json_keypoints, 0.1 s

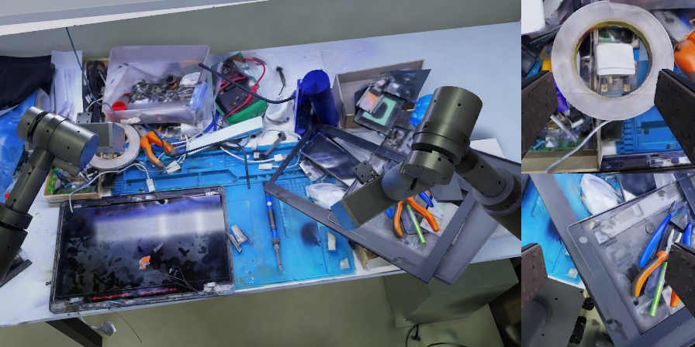R 385 -167 178, 34 -3 -94, 36 -92 16, 76. L 627 311 83, 46 -5 -89, -10 -100 0, 65. Camera 39 61 912, 50 -7 -86, -14 -99 0
{"right": {"points": [344.1, -163.2, 290.3, 367.8, -122.7, 169.9, 402.7, -211.0, 185.5]}, "left": {"points": [571.5, 316.1, 189.3, 622.8, 268.0, 83.1, 631.2, 353.1, 83.0]}}

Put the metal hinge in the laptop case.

{"right": {"points": [359.2, -131.5, 277.6, 369.6, -93.0, 154.9, 418.1, -173.2, 170.6]}, "left": {"points": [571.8, 318.1, 188.0, 622.7, 270.5, 81.3, 630.7, 355.7, 81.4]}}
